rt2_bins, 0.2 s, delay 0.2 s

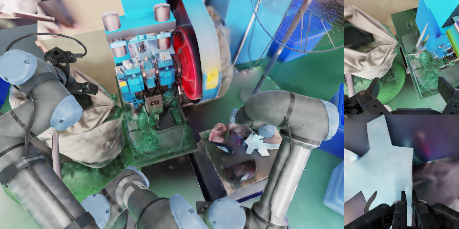R 520 -537 -112, 0 0 -100, 65 76 0, 9. L 370 288 463, 48 -2 -88, 0 -100 3, 88. Camera -96 -47 1053, 54 1 -84, 2 -100 0

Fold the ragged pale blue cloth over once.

0 124 120 128 128 128 121 255 128 128 128 128 128 128 0
